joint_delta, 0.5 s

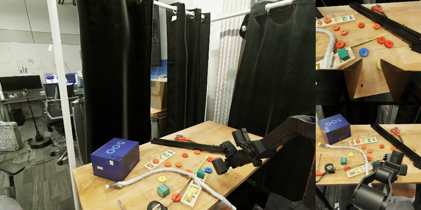R joints -35 88 36 7 -13 -13, 326 -182 61, 68 -20 -70, -29 -96 0, 44. Camera 51 474 541, 71 -65 -25, -68 -73 -3

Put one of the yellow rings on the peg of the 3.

R458537540487521508501
